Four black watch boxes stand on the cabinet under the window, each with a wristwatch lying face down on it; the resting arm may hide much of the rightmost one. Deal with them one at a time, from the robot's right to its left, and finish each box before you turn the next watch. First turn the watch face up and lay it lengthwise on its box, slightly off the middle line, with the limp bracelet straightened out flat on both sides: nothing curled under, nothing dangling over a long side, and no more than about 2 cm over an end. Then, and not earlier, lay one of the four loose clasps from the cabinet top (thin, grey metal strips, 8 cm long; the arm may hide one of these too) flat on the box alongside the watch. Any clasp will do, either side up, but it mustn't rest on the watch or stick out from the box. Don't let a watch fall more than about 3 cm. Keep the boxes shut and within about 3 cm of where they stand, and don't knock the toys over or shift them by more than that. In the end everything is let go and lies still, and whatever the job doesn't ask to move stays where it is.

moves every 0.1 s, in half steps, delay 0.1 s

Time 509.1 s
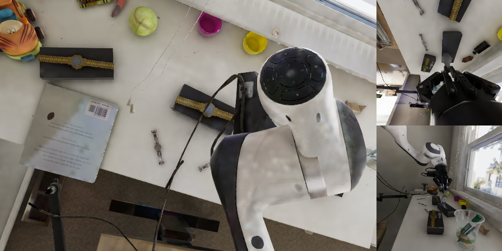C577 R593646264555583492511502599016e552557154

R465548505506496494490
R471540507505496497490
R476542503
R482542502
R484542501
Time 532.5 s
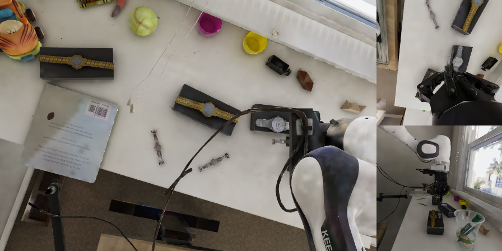C577 R597660256500600503501497600013e558557146

R546500577493512500490
R543502572493510500490
R538502564494510502490
R534500554494508502490
R526494538494506502490
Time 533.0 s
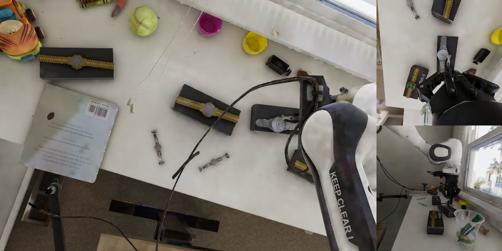C577 R604662270501600502506497600013e560559162

R516498521494504502490
R508502509
R503502501
R500502496
R498502494
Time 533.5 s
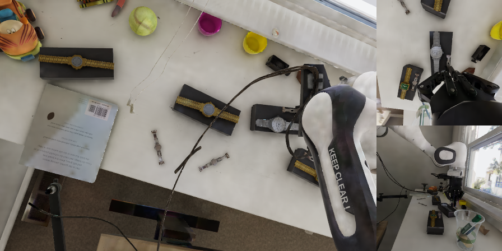C577 R606666274501600501508499600013e560561168

R497500495
R497502495
R494504494
R494500494
R495498496
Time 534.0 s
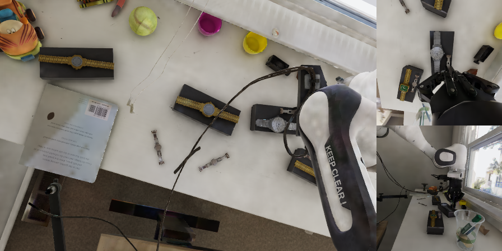C577 R606668273500600499508501600013e560562169

R496494498
R496492498
R496492498
R496492498
R496492498
R496492498
R496492498
R498494497
R498494497
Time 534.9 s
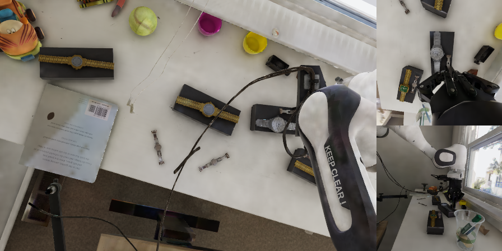C577 R606668273500600499508501600013e560562169

R498496497
hold
hold
hold
hold
